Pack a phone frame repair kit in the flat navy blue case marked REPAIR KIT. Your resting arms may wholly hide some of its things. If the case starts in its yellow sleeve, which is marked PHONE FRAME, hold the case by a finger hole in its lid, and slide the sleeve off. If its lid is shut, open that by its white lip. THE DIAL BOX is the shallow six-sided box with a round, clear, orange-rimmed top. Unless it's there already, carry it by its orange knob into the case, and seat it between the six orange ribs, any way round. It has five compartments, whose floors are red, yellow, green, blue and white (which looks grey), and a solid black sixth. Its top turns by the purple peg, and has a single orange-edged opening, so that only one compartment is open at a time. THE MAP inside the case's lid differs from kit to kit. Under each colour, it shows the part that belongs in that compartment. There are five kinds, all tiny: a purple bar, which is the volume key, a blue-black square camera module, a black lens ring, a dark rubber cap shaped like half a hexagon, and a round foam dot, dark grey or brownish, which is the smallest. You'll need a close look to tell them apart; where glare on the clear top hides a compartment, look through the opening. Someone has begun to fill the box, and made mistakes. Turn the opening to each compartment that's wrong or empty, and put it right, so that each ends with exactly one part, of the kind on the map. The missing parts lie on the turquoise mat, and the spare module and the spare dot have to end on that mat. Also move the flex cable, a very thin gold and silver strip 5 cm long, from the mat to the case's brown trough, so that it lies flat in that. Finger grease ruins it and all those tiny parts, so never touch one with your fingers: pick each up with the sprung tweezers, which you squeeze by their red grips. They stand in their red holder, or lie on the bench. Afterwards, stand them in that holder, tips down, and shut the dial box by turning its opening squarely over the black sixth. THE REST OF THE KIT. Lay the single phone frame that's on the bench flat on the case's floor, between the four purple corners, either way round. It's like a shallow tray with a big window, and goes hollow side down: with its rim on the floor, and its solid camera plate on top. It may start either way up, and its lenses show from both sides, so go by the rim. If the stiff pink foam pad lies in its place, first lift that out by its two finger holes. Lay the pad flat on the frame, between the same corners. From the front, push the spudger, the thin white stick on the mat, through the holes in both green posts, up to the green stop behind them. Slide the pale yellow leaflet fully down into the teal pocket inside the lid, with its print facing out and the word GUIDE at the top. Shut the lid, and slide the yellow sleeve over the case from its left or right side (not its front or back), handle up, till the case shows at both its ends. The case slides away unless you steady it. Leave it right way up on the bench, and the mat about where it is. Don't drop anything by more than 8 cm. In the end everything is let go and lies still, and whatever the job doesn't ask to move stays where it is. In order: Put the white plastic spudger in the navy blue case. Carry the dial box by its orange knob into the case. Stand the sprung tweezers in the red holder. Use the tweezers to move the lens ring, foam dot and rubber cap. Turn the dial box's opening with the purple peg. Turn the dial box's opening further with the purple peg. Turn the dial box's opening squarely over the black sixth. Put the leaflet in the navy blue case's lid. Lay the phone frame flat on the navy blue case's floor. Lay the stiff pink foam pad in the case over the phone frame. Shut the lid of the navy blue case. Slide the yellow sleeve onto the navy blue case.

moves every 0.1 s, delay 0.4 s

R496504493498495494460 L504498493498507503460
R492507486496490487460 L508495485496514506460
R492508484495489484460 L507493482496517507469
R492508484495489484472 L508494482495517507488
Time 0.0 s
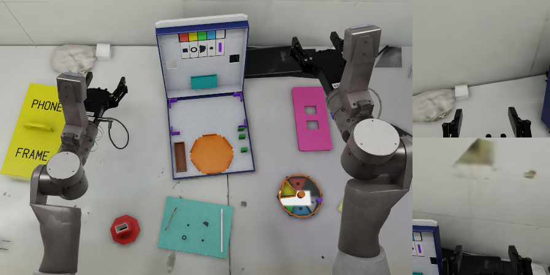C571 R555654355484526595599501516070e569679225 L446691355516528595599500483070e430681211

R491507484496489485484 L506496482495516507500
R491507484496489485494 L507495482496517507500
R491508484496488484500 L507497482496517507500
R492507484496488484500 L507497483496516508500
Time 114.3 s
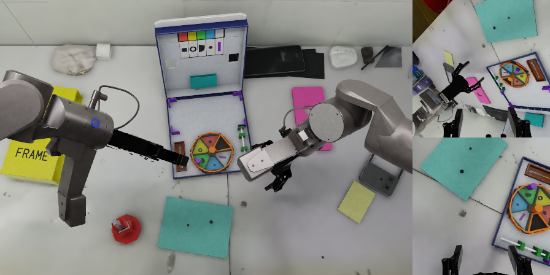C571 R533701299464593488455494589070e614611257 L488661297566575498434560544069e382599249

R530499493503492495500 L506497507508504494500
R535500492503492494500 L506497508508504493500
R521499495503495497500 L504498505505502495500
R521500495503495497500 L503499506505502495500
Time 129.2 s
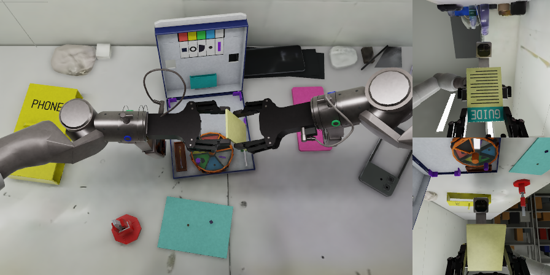C571 R516663310413549500500500400056e620612248 L513658310600497499501499600055e394626262

hold
R514493500
R527487501
R528485503
R528495503497507498500 L499503508497493502490
R529503501494513496500 L497505515495486505490
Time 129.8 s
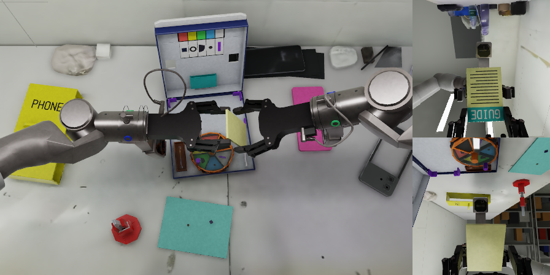C571 R517663310413549499501499400069e620612248 L513658310600497499501499600055e394626262

R530509499492515495500 L496506515494484506490
R529512498491515495500 L497505514494484505490
R528514499491516495460 L497506514494484505490
R527514498491516495460 L497506514494484506490
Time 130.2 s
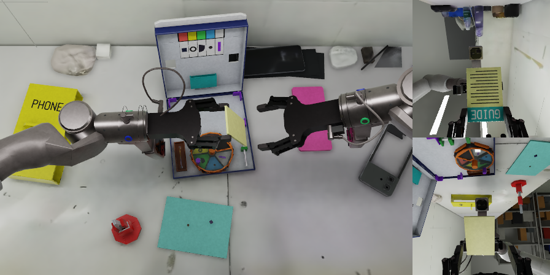C571 R527660310414550502497497400069e624610242 L513658312600498503497501600055e394626262

R528513498491516495461 L497505514494484505490
R528513498491516495479 L497504513494484505490
R528513498491516495491 L497506513493484505490
R527514498491516495500 L498505514494484505490e501504500
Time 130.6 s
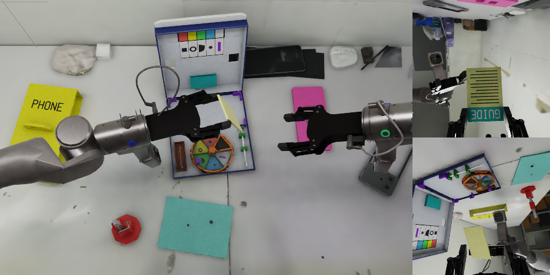C571 R541666310421559515470484406048e628610231 L511661321595509531468509594055e389623258

R528514498491516495500 L498505514494484506490e504505503
R528514498491516496500 L499504513494484505490
R528513498491516496500 L500504514494484505490
R528514498490516495500 L500503514494485505490
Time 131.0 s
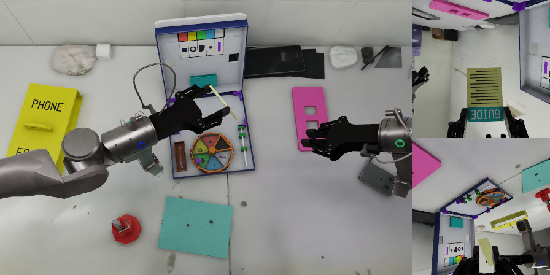C571 R553672309430568525447475419018e630611222 L509664328582520553444514582055e388621257

R527514498491516495500 L500502514495485504490
R527514498491516495500 L500503515495484505490
R528514497491516495500 L501504514494484505490
R528515498491516495500 L500503516495485505490
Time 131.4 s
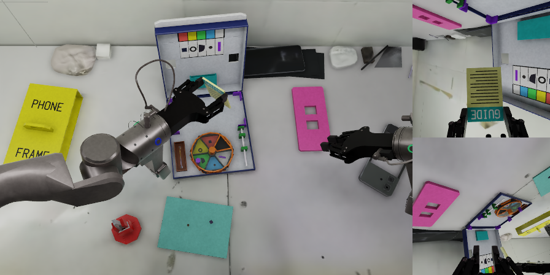C571 R564678308442576530428469438018e631611217 L507667335564533569424515563055e391623260

R529515498490516495500 L499503517495484505490
R529515498490516495500 L499504517494484505490
R528515498491516495500 L500503516494484505490
R527516498491515495500 L498503517495483505490
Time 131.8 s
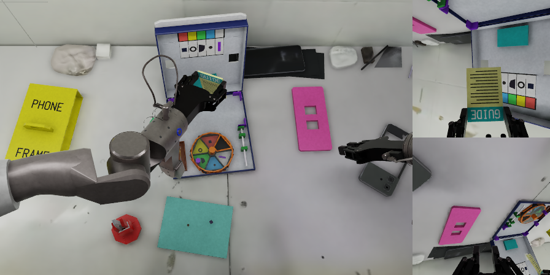C571 R576684308456584532413469462018e631611215 L505670342542544579410514541055e399624267

R527516497490515495500 L500503517495484505490
R527516497490516495500 L499504517494484505490
R528516498490516494500 L499505519495486504490
R528516498490515494500 L499508520497489504490
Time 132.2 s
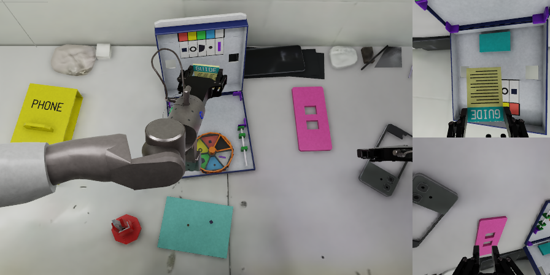C571 R588690307470591529405472489018e631611215 L503673349517554583402508515055e412625274

R527515498491515495500 L497513523498494502490e521492507
R528516498491516495500 L497516524e513492504
R526515498491515495500 L495507517
R521512499492512496500 L498502505
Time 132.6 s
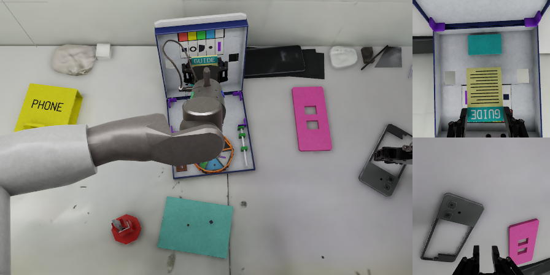C571 R600696305483596521403480516018e630611219 L502675356496560580400502493055e425626279

R516510499494509497500e498506510
R509506499497505498500e499506505 Le503490502
R506507498497504499500 Le503488503
R508506499497505499500 L500498501
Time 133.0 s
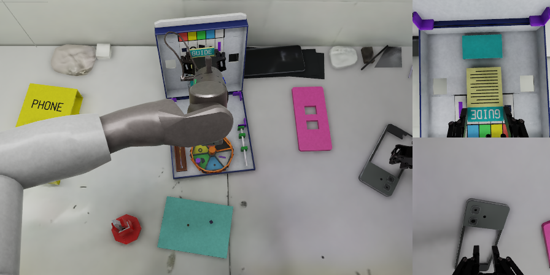C571 R611701304493599511408489539018e630611224 L501680363492561579401501490055e430624281

R509505500497505499500
R507505499497504498500
R506504499497504498500 Le503488502
R505504499498504499500 Le504486503
